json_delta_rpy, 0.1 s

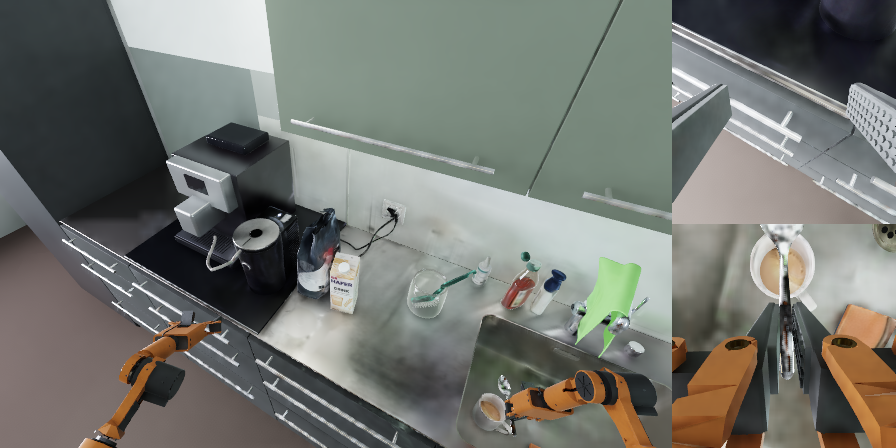R 347 -440 200, 18 -2 -98, -15 -99 -1, 8. L 558 382 283, 74 -1 -68, 1 -100 2, 73. Base. Camera 55 0 1098, 75 1 -66, 1 -100 0

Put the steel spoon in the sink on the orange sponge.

{"right": {"position": {"x": -9.1, "y": -10.4, "z": -11.4}, "rotation": {"roll": -0.2, "pitch": 0.2, "yaw": -2.6}, "grip": 0.00}}
